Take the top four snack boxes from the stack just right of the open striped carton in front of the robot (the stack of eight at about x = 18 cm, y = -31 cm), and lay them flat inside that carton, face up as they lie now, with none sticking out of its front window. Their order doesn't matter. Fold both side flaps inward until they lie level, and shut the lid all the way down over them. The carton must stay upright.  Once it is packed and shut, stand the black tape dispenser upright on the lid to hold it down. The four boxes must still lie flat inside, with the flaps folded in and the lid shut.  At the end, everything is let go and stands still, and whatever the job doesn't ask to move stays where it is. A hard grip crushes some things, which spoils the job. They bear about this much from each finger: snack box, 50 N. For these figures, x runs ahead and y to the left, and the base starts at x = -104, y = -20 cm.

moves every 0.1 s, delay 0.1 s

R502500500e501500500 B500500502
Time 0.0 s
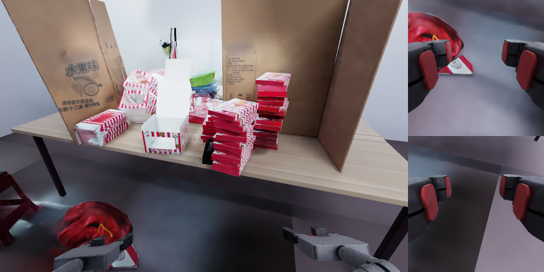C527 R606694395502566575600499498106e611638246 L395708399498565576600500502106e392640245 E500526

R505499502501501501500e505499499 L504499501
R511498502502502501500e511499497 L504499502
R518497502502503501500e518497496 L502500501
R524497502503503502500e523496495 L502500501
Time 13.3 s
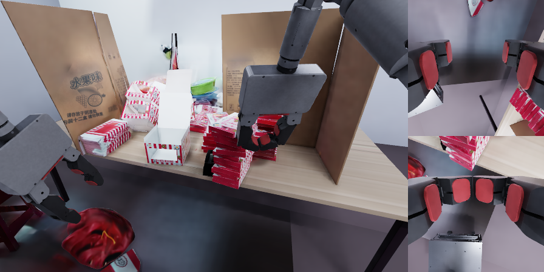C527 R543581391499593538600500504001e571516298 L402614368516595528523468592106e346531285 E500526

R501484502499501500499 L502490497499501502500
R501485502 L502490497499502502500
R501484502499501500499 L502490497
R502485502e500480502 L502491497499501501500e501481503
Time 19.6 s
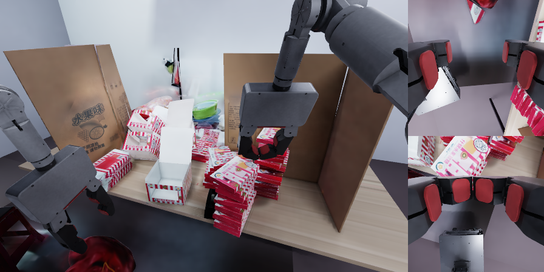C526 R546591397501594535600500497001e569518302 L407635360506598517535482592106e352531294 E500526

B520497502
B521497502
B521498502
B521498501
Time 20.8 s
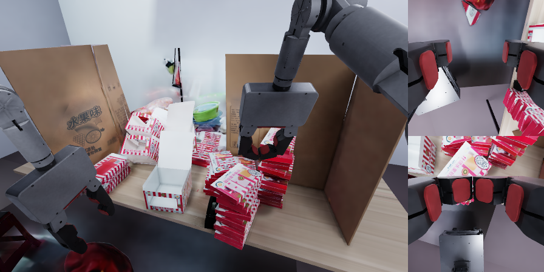C527 R546595393501594535600500497001e568522298 L407639358506598517536482592106e352535292 E500526

B521498502
B520497502
B520497502
B520497501
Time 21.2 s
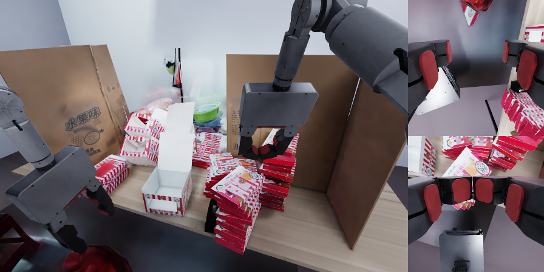C527 R547594393501594535600500497001e570521298 L408638357506598517536482592106e354534292 E500526

B521498501
B521498501
B521498502
B521498502
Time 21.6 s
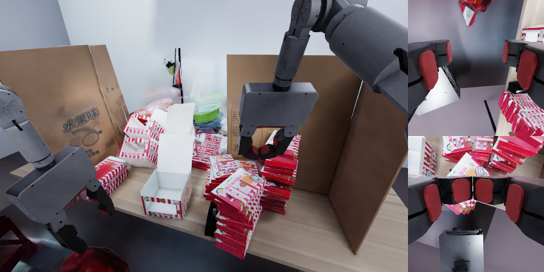C526 R546592396501594535600500497001e569518301 L408636360506598517536482592106e353531295 E500526

B521497502
B520497502
B520497501
B520497501
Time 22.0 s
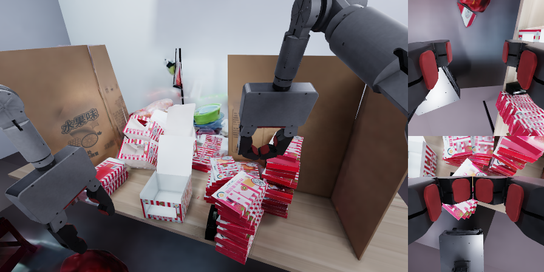C526 R545594396501594535600500496001e568521301 L406638361506598517536482592106e351534295 E500526

B520498501
B521498502
B521498502
B521498502
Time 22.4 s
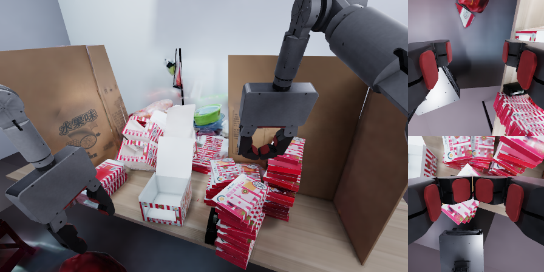C527 R546594395501594535600500497001e569521300 L407638359506598517535482592106e353534293 E500526

B521498502
B521497501
B521497501
B520497502
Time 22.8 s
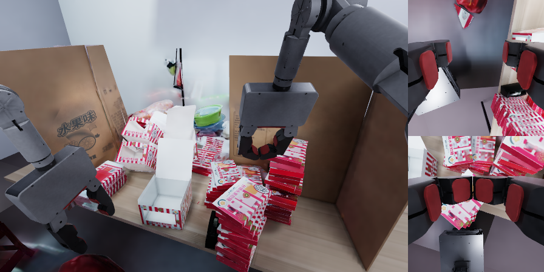C526 R548592399501594535600500497001e571519304 L409636363506598517536482592106e354532297 E500526

B520497502
B520498502
B520498501
B521498501
